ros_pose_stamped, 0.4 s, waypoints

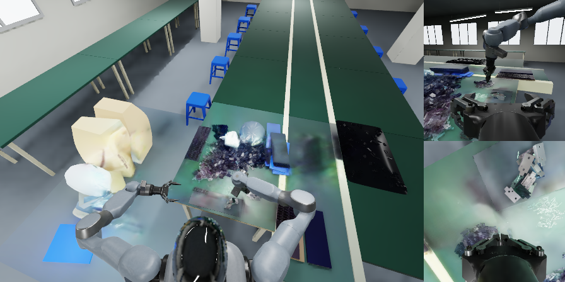R 498 -256 44, 15 -27 -95, 61 78 -12, 3. L 438 193 183, 0 -98 -17, -100 0 0, 103. Camera -45 -37 1284, 64 2 -77, 1 -100 -2
right_pose: {position: {x: 0.4984, y: -0.2564, z: 0.0443}, orientation: {x: 0.313, y: 0.937, z: -0.103, w: 0.114}}
right_gripper: {position: 0.0032}
left_pose: {position: {x: 0.4378, y: 0.1926, z: 0.1834}, orientation: {x: 0.542, y: -0.541, z: 0.456, w: 0.453}}
left_gripper: {position: 0.1032}

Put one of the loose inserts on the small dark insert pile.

right_pose: {position: {x: 0.5146, y: -0.2962, z: 0.0377}, orientation: {x: 0.253, y: 0.944, z: -0.154, w: 0.143}}
right_gripper: {position: 0.0002}
left_pose: {position: {x: 0.4376, y: 0.1927, z: 0.1835}, orientation: {x: 0.541, y: -0.541, z: 0.457, w: 0.453}}
